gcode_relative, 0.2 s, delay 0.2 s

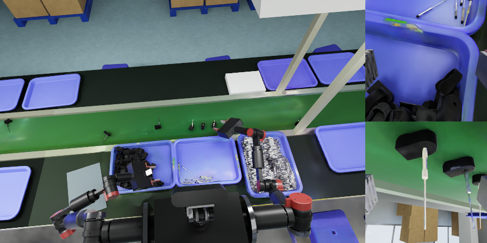R 623 -225 80, 60 43 -68, -63 77 -7, 70. L 311 194 142, 26 -65 -72, -96 -26 -12, 70. Camera -99 41 1347, 52 -2 -85, -8 -100 -3

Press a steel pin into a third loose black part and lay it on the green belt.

T1 G91 G1 X-1.5 Y-1.9 Z2.8 A0.0 B0.0 C0.0 S69.8
T2 G91 G1 X0.1 Y0.3 Z2.3 A0.0 B0.0 C0.0 S69.1
